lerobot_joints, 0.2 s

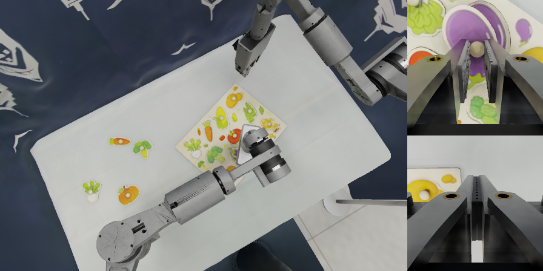R joints -36 86 92 -59 21 109 -2, 584 -233 70, 0 1 -100, 32 -95 -1, 0. L joints 0 111 -18 -56 -78 80 40, 369 -103 42, 3 -10 -99, -77 63 -8, 12. Camera 312 63 838, 20 -11 -97, -49 -87 0
{"right_j1.pos": -35.5, "right_j2.pos": 86.1, "right_j3.pos": 92.1, "right_j4.pos": -59.3, "right_j5.pos": 21.0, "right_j6.pos": 109.5, "right_j7.pos": -1.7, "right_grip.pos": 0, "left_j1.pos": 0.5, "left_j2.pos": 111.2, "left_j3.pos": -17.9, "left_j4.pos": -55.8, "left_j5.pos": -78.1, "left_j6.pos": 79.9, "left_j7.pos": 39.9, "left_grip.pos": 15}

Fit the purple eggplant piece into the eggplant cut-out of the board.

{"right_j1.pos": -35.5, "right_j2.pos": 86.3, "right_j3.pos": 92.0, "right_j4.pos": -59.4, "right_j5.pos": 20.9, "right_j6.pos": 109.5, "right_j7.pos": -1.4, "right_grip.pos": 0, "left_j1.pos": -0.2, "left_j2.pos": 110.2, "left_j3.pos": -14.4, "left_j4.pos": -57.4, "left_j5.pos": -80.7, "left_j6.pos": 77.5, "left_j7.pos": 38.6, "left_grip.pos": 10}
